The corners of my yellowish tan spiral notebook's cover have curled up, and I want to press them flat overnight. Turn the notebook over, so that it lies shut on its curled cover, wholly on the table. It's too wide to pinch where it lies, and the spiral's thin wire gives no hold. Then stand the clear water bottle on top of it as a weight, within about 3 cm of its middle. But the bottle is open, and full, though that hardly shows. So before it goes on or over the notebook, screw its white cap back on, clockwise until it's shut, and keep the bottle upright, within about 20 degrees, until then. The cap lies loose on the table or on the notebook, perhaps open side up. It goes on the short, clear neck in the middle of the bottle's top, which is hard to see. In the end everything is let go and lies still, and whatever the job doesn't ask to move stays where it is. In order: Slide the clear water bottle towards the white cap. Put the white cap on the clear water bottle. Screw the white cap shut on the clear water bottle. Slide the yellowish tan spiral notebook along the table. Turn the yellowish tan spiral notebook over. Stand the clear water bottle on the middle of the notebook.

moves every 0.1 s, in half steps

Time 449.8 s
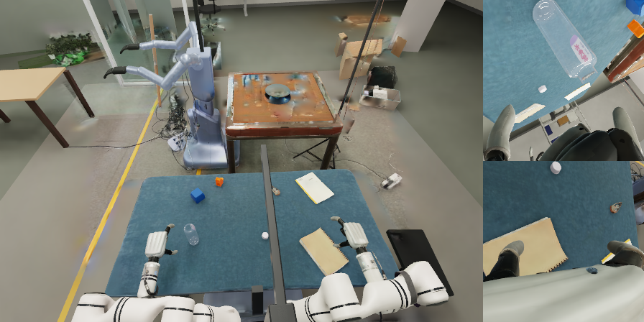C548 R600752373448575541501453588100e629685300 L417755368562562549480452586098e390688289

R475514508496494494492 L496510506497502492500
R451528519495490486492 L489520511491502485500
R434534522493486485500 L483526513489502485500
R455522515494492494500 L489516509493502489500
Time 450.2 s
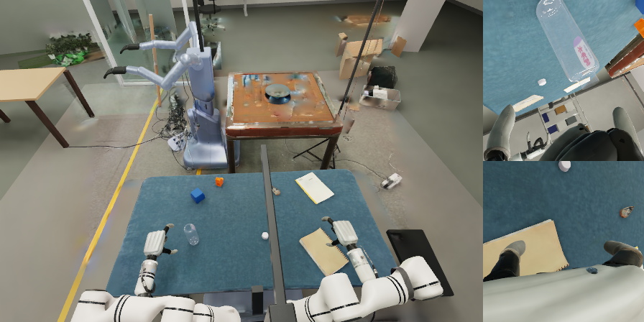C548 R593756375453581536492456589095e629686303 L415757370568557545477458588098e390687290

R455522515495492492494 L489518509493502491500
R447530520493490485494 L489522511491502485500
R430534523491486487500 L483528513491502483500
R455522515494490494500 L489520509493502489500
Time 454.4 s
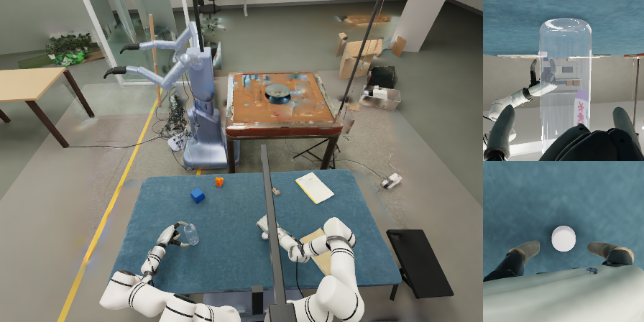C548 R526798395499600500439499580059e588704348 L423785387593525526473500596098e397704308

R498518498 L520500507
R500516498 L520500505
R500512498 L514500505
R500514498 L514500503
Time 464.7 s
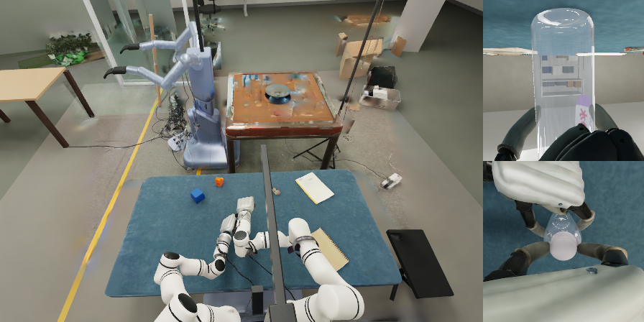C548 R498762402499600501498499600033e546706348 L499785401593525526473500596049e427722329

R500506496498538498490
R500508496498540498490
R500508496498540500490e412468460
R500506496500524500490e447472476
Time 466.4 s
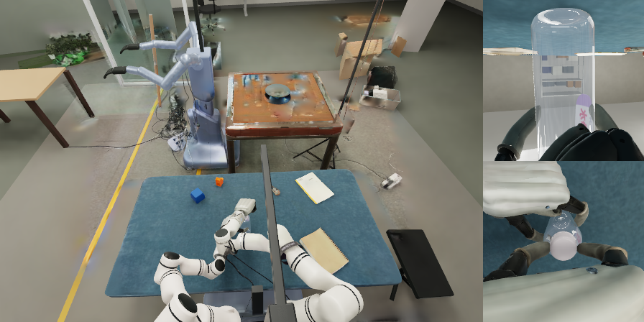C548 R499763402500600502525498597037e529701341 L499785401593525527473500596049e427722329

R500500500500500500519
R500500500500500500506
hold
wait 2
R500502500500484500500
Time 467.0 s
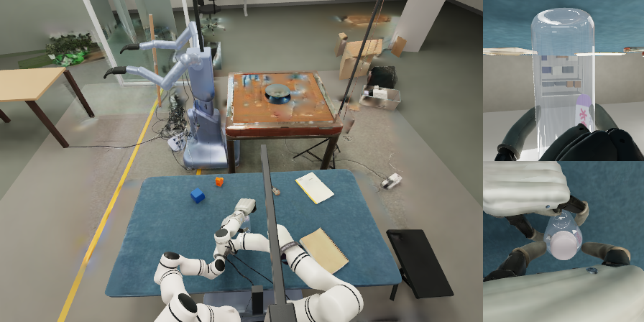C548 R499763402500600502525498597044e529701341 L498785401593525527472500596050e427722329

R500504500500466500500
R504502502500460500500
R502498502500460500500e573468543
R502498502500460500500e568456537
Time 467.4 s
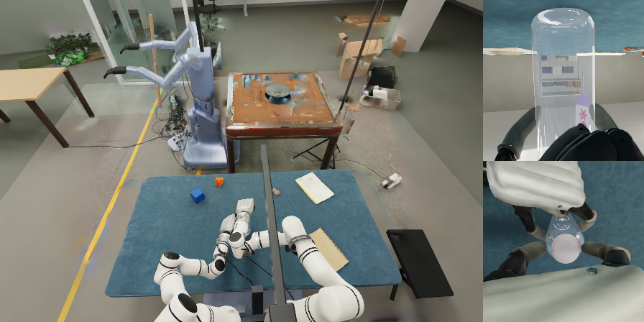C548 R498764402498600501500499600044e543700349 L498785401593525527472500596050e427722329

R506496504502460498500
R504498502502460500500
R500498502500460500500
R502500502500460500500e565456514
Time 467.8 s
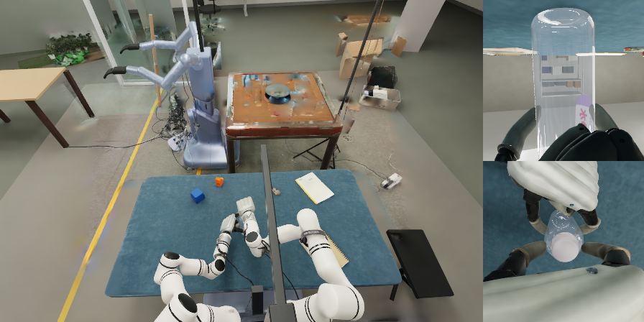C548 R498764402498600501469498595044e559694354 L498785401593525527472500596050e427722329

R502498502500460500500e561450510
R506498502502458498500
R504498504502460500500
R504500502500460498500
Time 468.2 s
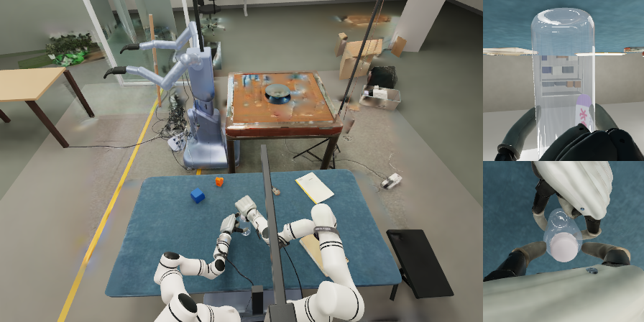C548 R498764402498600501443498582044e573688354 L498785401593525527472500596050e427722329

R502498500500460498500
R502498500500460500500
R504500502500460500500
R500498502498464506500
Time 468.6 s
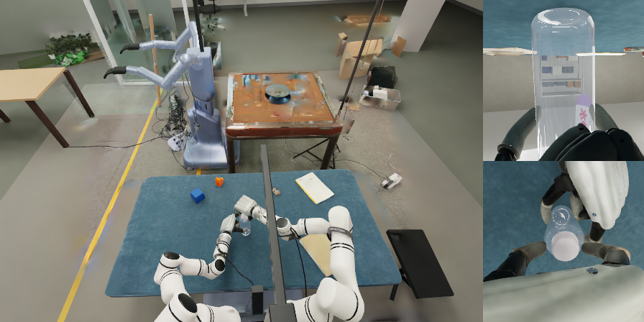C548 R499764402499600501422499562044e585690352 L499785401593525527473500596050e427722329

R498496500498462504500
R502496504500462500500
R502496504500460500500
R502500502500460500500
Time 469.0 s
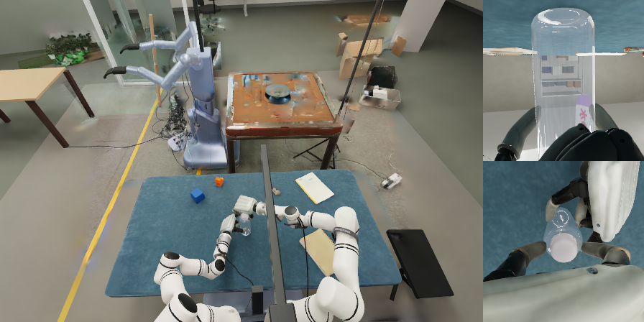C548 R498764402498600500408498539044e589689351 L499785401593525527473500596050e427722329

R504500502500460500500
R502500502500460500500
R500500500500460500500e451486517
R500500500500460500500e437492518
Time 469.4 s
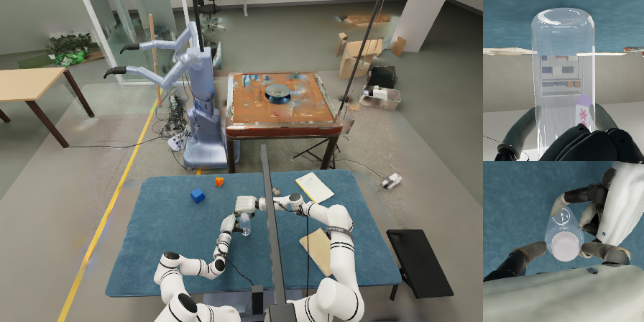C548 R499764403498600500401498511044e583688353 L499785401593525527473500596050e427722329

R498496500500460500500
R500502498502476498460
R498502496500492500460
R500502498500498500472
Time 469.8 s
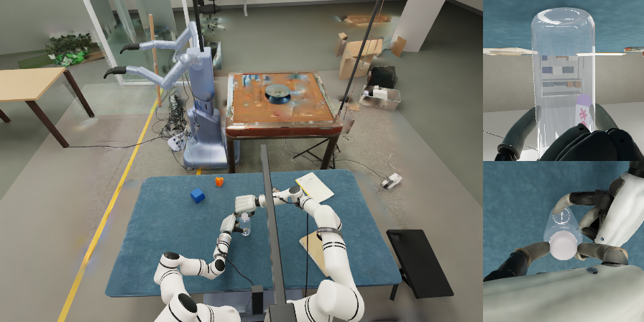C548 R499764403498600500400498498034e575690354 L499785401593525526473500596050e427722329

R500502498500498500472
R500502498500500500472
hold
hold
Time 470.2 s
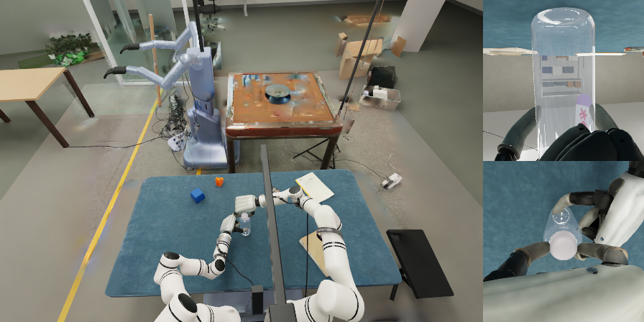C548 R498764403498600500400498498034e576690354 L499785401593525526473500596050e427722329

hold
hold
R502500498500516500490
R502502498500532500490
R502502498498540498490
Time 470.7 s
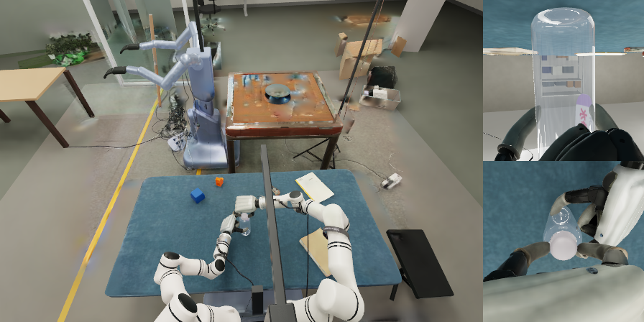C548 R498764403498600500401498512034e582687353 L498785401593525527473500596050e427722329

R502500498498540498490e539480489
R502502498500540500490
R504502498498542500490
R504500498498542500490
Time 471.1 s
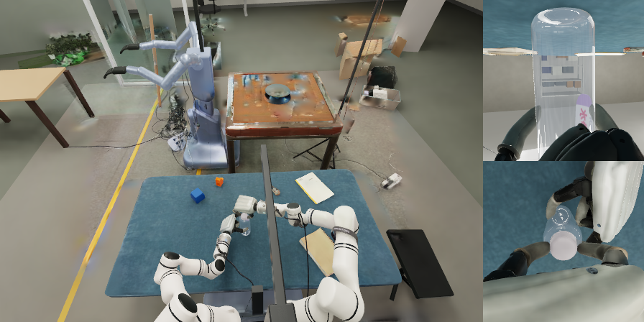C548 R498764403498600501408498539034e589690350 L498785401593525527472500596050e427722329

R502502498498542500490
R502504498498542500490
R502504498498540500490e489594479
R502504498498540500490e475592478
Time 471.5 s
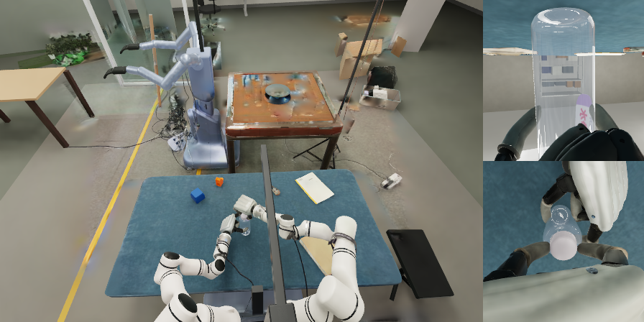C548 R498764403499600502422498563034e588704347 L498785402593525527472500596050e427722329

R502504496496544504490
R502502496498542500490
R502502496498542500490
R502502496498540500490
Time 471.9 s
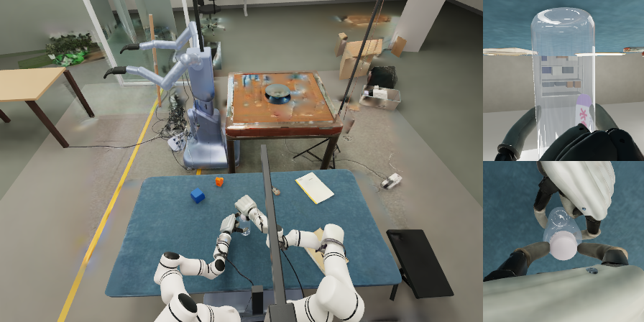C548 R498764403498600501441498581034e580715346 L498785402593525527472500596050e427722329

R502504496500540500490
R502502498500538496490e422454529
R500500500500500500490
R500500500500500500490
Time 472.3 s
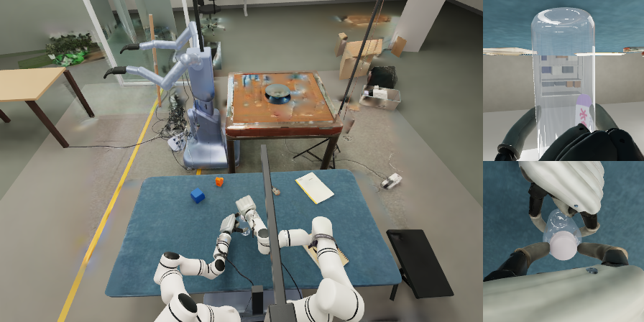C548 R498764403497600502457497590034e570708350 L498785402593525527472500596050e427722329

R502498498
hold
hold
hold
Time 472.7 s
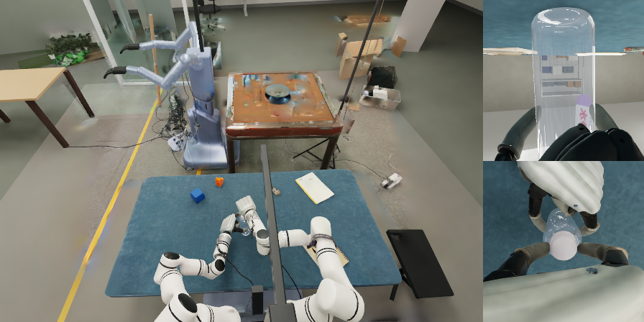C548 R499763402498600502459497591034e570708350 L499785401593525526473500596050e427722329

hold
R500498498498488498490
R500502496496476496490
R498502496496482498490
R498506496498494500490e508480507
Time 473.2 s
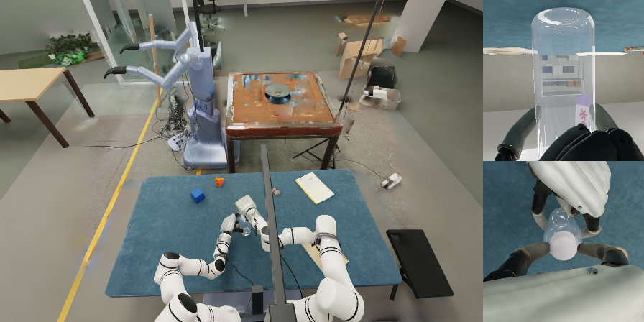C548 R499763402500600500451500587034e574705351 L499785401593525526473500596050e427722329

R498508496e500486506
R500508496
R500500500500500500490
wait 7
R500500500500516500490
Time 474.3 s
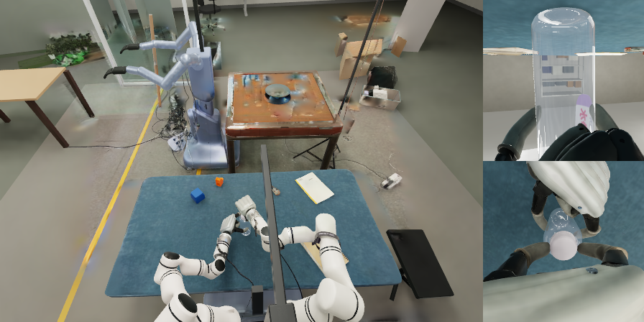C548 R499764402499600501452499588034e572704352 L499785401593525526473500596050e427722329

R500504500500532500490
R500508498500538498490
R500508498500536498490e422480503
R502508498500536500490e422470501
